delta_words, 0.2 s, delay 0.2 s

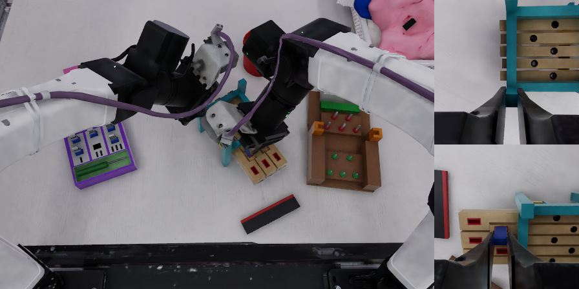R 68 596 253, -46 83 -32, -53 4 85, 13. L -27 599 341, 56 74 37, 56 0 -83, 12. Camera 699, 1 92 40, 100 -1 0

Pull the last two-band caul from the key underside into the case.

R up 25 tipaway 0 close 13 L left 1 tipaway 0 close 12
